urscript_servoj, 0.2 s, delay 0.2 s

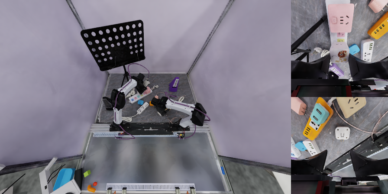R joints 57 85 61 -66 16 106, 148 -98 99, 23 -16 -96, -74 -67 -7, 84. L joints -28 116 100 -57 6 29, 377 99 112, 19 -24 -95, -85 -53 -4, 58. Camera -151 35 941, 48 0 -88, 0 -100 -1
servoj([0.9931, 1.4835, 1.0645, -1.1569, 0.2861, 1.8566]) # right
rq_move(14) # right
servoj([-0.4968, 2.0218, 1.7417, -0.9971, 0.1074, 0.5094]) # left
rq_move(90) # left

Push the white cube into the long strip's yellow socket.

servoj([0.9967, 1.5260, 1.0095, -1.1410, 0.3318, 1.8638]) # right
rq_move(12) # right
servoj([-0.4973, 2.0247, 1.7262, -0.9571, 0.1595, 0.4872]) # left
rq_move(130) # left
